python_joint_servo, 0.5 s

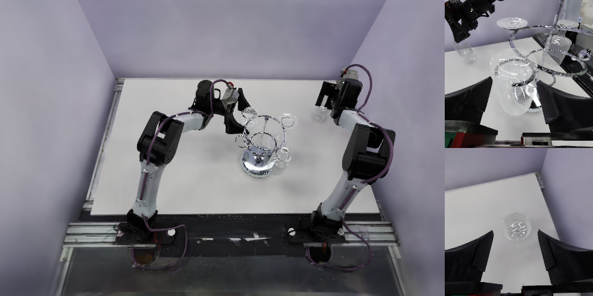R joints -14 107 71 10 -1 0, 521 -429 150, 88 -21 -43, -23 -97 0, 86. L joints -27 128 85 47 82 -4, 373 -70 187, -33 -94 0, -94 33 0, 86. Camera -203 58 957, 51 -3 -86, -1 -100 3
right.servo_j([-0.243, 1.862, 1.240, 0.183, -0.009, -0.003])
right.gripper.move(0.086)
left.servo_j([-0.468, 2.228, 1.490, 0.822, 1.438, -0.074])
left.gripper.move(0.086)

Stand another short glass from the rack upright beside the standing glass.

right.servo_j([-0.243, 1.862, 1.244, 0.184, -0.008, -0.004])
left.servo_j([-0.468, 2.228, 1.490, 0.824, 1.438, -0.074])
left.gripper.move(0.054)
